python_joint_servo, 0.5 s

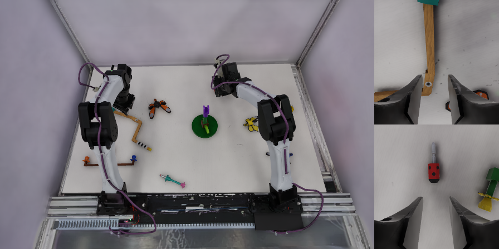R joints 18 131 99 -15 -1 0, 540 -122 43, 63 24 -74, 32 -95 -3, 36. L joints -1 124 102 -62 -20 -69, 429 328 61, 9 34 -94, 94 -35 -4, 34. Camera -150 17 968, 48 2 -88, -1 -100 -3
right.servo_j([0.316, 2.280, 1.724, -0.270, -0.014, 0.005])
right.gripper.move(0.036)
left.servo_j([-0.019, 2.166, 1.783, -1.088, -0.354, -1.206])
left.gripper.move(0.034)

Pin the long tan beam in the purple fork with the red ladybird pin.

right.servo_j([0.329, 2.280, 1.734, -0.240, 0.008, -0.003])
right.gripper.move(0.038)
left.servo_j([-0.010, 2.174, 1.785, -1.110, -0.328, -1.212])
left.gripper.move(0.033)
